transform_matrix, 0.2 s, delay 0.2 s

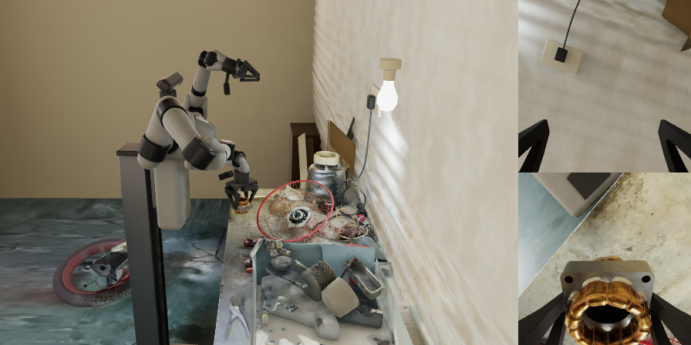R 243 -17 73, -1 0 -100, 66 75 -1, 61. L 273 242 498, 93 -2 -36, -9 95 -31, 89. Camera 475 -1756 837, -9 94 -34, 100 10 0
right matrix: -0.754 0.656 -0.008 0.243 0.656 0.755 -0.002 -0.017 0.005 -0.006 -1.000 0.073; gripper: 0.061
left matrix: -0.344 -0.093 0.935 0.273 -0.321 0.947 -0.024 0.242 -0.883 -0.308 -0.355 0.498; gripper: 0.089

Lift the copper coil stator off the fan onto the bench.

right matrix: -0.757 0.653 -0.007 0.239 0.653 0.757 0.002 -0.014 0.007 -0.003 -1.000 0.047; gripper: 0.045
